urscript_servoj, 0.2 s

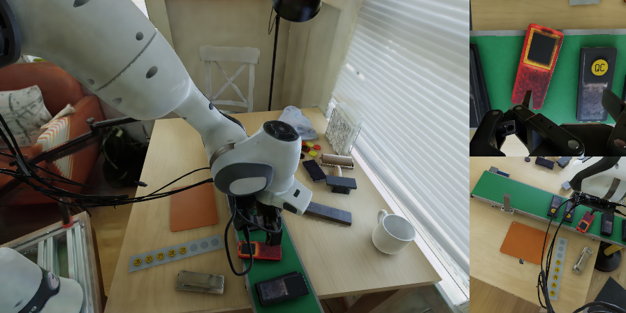R joints 2 25 -14 -125 9 147 3, 541 -112 88, -2 0 -100, 34 94 -1, 88. Camera 303 -359 679, 38 63 -68, 85 -53 -2
servoj([0.0412, 0.4280, -0.2385, -2.1818, 0.1592, 2.5667, 0.0581])
rq_move(0)

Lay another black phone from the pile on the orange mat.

servoj([-0.0331, 0.4220, -0.2463, -2.1992, 0.1714, 2.6020, -0.0382])
rq_move(1)
